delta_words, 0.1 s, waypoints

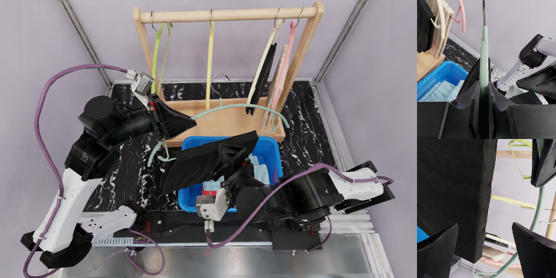R 34 522 238, -67 40 62, -19 -90 39, 71. L -50 471 326, 92 -1 40, 34 -51 -79, 11. Camera 957, -1 87 50, 100 1 0

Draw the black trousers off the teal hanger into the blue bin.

R left 10 down 20 away 50 tipnear 8 cw 3 tipleft 2 close 1 L close 11
